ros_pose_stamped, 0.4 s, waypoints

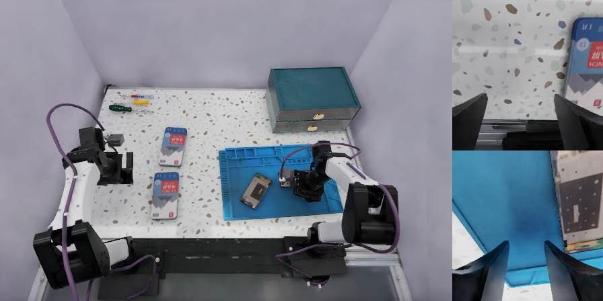R 189 -326 30, 4 20 -98, 97 -24 -1, 44. L 244 342 128, 36 -2 -93, -4 -100 0, 80. Camera -158 30 957, 51 -6 -86, -8 -100 2
right_pose: {position: {x: 0.1892, y: -0.3263, z: 0.0299}, orientation: {x: -0.785, y: -0.611, z: -0.077, w: 0.068}}
right_gripper: {position: 0.0440}
left_pose: {position: {x: 0.2437, y: 0.3421, z: 0.1284}, orientation: {x: 0.982, y: -0.020, z: 0.186, w: 0.004}}
left_gripper: {position: 0.0796}

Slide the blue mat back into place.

right_pose: {position: {x: 0.1883, y: -0.3262, z: 0.0293}, orientation: {x: -0.785, y: -0.611, z: -0.077, w: 0.068}}
right_gripper: {position: 0.0223}
left_pose: {position: {x: 0.2437, y: 0.3421, z: 0.1282}, orientation: {x: 0.982, y: -0.020, z: 0.185, w: 0.004}}
left_gripper: {position: 0.0791}
